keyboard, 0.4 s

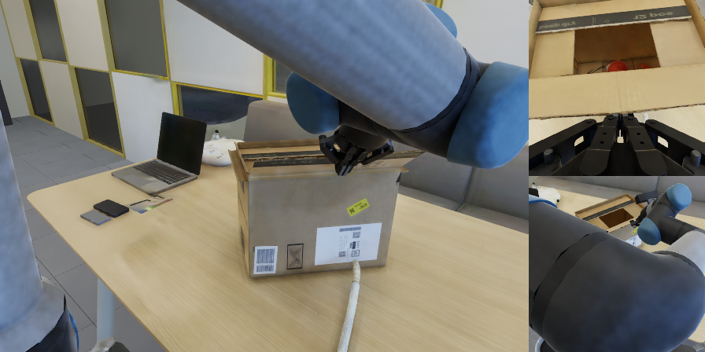R 143 234 593, -10 79 60, 99 7 8, 1. Camera 538, 0 39 92, 100 0 0

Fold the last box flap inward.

> a11 r3 w73 k18 l3 x1
